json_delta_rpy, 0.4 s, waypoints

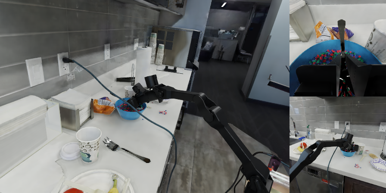R 689 -44 71, 85 20 -49, 23 -97 0, 7. Camera 136 644 511, 50 -77 -41, -81 -58 11

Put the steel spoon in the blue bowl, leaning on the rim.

{"arm": {"position": {"x": 2.1, "y": 0.3, "z": -6.6}, "rotation": {"roll": 0.1, "pitch": -0.1, "yaw": -0.1}, "grip": 0.00}}
